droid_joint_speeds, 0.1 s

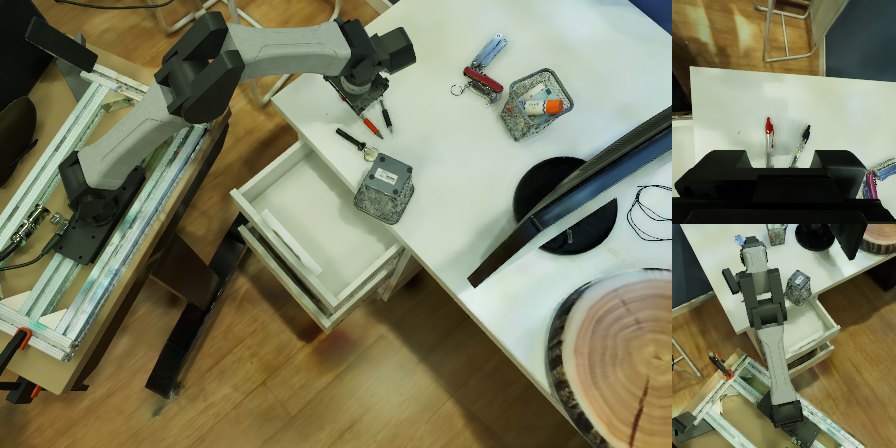R joints 50 147 119 -53 -21 -107, 332 424 45, -18 35 -92, 40 88 26, 28. Camera 508 -100 1031, -12 26 -96, 90 43 0

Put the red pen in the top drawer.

[0.01, 0.06, 0.07, -0.11, 0.00, -0.04, 0.62]
